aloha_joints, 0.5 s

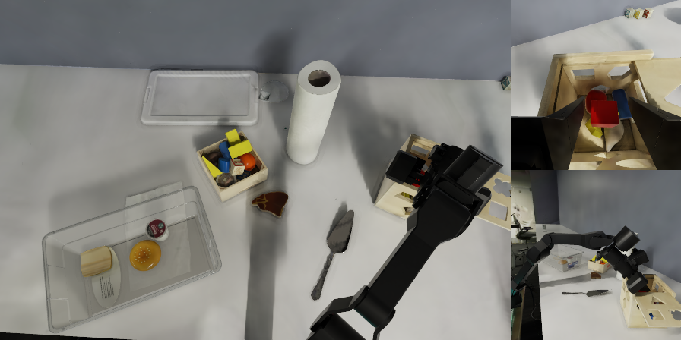R joints -40 131 133 -44 -9 -9, 486 -375 130, 67 -35 -66, -46 -89 0, 52. Camera 148 -3 779, 45 2 -89, 4 -100 0
[-0.703, 2.290, 2.329, -0.770, -0.166, -0.148, 0.61]

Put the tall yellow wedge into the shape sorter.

[-0.654, 2.107, 2.189, -0.748, -0.141, -0.100, 0.63]
